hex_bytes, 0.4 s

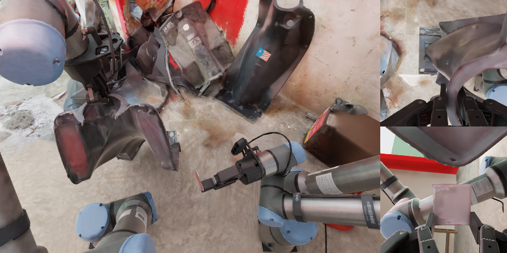R 57 588 198, -94 2 -35, -2 99 11, 49. L -206 424 374, 11 99 10, 18 8 -98, 16. Camera 980, 2 82 57, 100 -3 0

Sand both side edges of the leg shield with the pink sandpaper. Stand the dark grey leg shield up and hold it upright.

83F8C670A7277E980A90F8028447CE83A7D06E7FF1
